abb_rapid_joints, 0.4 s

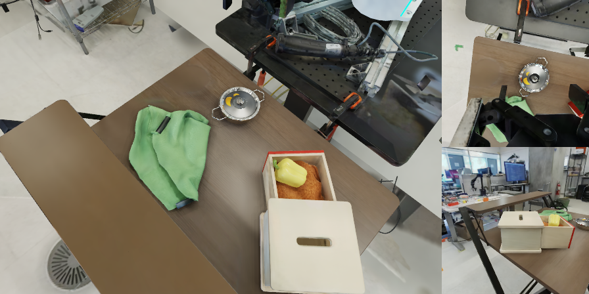R joints -2 -4 -7 -143 -5 135 -19, 437 -75 239, -8 -3 -100, -24 97 -1, 89. Camera 793 226 618, -31 -31 -90, -74 68 2
MoveAbsJ [-1.5,-4.4,-7.2,-143.0,-4.8,135.2,-19.0], vmax, fine, tool0;
g_MoveTo 88.6;

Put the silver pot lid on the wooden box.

MoveAbsJ [0.4,14.2,-3.7,-141.8,1.4,156.6,-22.6], vmax, fine, tool0;
